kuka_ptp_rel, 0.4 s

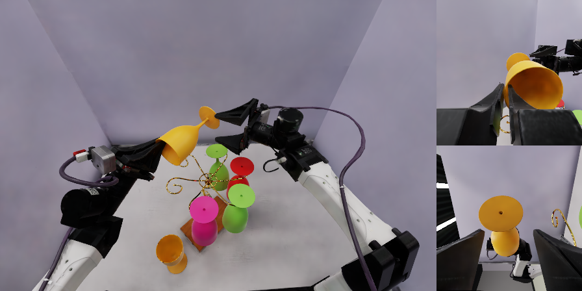R joints 20 91 93 -1 -37 91, 377 -20 459, 53 85 0, 0 0 -100, 78. L joints -17 58 50 42 21 -12, 307 139 476, 64 -56 52, -65 -76 -2, 5. Camera -51 6 831, 69 -3 -72, -5 -100 0

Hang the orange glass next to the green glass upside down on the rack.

R: PTP_REL {A1 -0.07, A2 -0.16, A3 -0.35, A4 0.16, A5 0.02, A6 -0.03}
R: GRIP(78.8)
L: PTP_REL {A1 0.05, A2 0.03, A3 0.01, A4 -0.06, A5 0.02, A6 -0.07}
L: GRIP(0.0)
